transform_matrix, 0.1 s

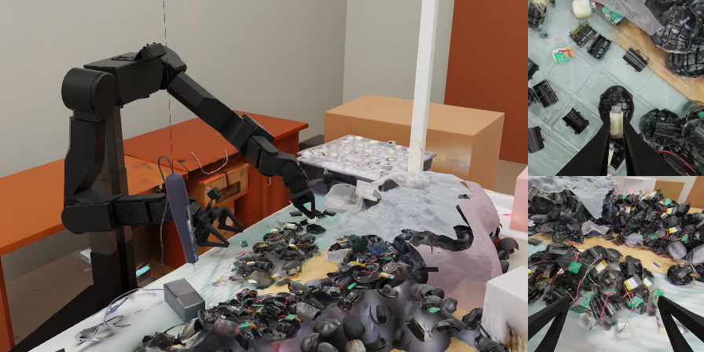R 440 -229 85, 94 -1 -35, 0 -100 3, 99. L 589 32 63, 40 13 -91, 33 -94 1, 14. Camera 1032 -1606 804, -32 88 -34, 94 34 0
right matrix: 0.350 0.003 0.937 0.440 0.026 -1.000 -0.006 -0.229 0.937 0.026 -0.350 0.085; gripper: 0.099
left matrix: 0.856 0.330 0.397 0.589 0.306 -0.944 0.125 0.032 0.416 0.014 -0.909 0.063; gripper: 0.014

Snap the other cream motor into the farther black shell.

left matrix: 0.854 0.331 0.402 0.591 0.307 -0.943 0.125 0.034 0.421 0.017 -0.907 0.060; gripper: 0.000
